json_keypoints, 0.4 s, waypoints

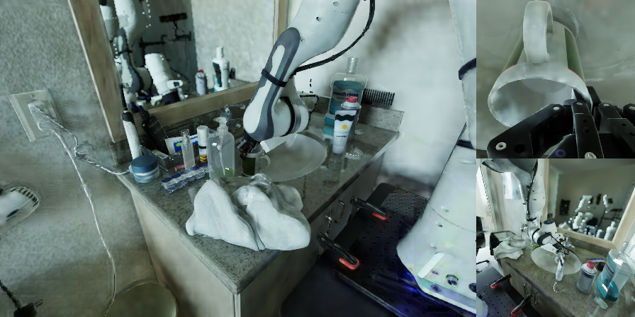R 595 -42 -41, 43 -4 -90, 2 100 -3, 9. Camera 65 528 396, 61 -62 -50, -72 -69 -2
{"arm": {"points": [543.4, -37.5, 67.2, 594.4, -56.1, -40.8, 594.9, -27.4, -41.7]}}

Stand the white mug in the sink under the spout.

{"arm": {"points": [555.1, -40.4, 49.4, 605.4, -54.9, -59.0, 606.0, -34.9, -59.5]}}
